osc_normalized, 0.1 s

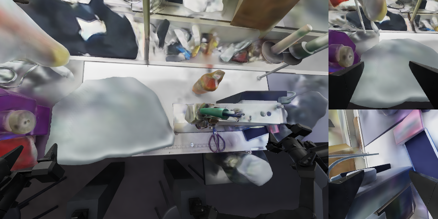R 396 -705 145, 71 -27 -64, -63 16 -76, 86. L 354 289 288, 75 2 -66, 3 -100 1, 86. Camera 401 -28 701, 17 -14 -98, -2 -99 14

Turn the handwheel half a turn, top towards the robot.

[-0.005, 0.000, 0.027, -0.010, 0.003, 0.008, -0.99, 0.000, 0.000, 0.000, 0.000, 0.000, 0.000, -0.99]
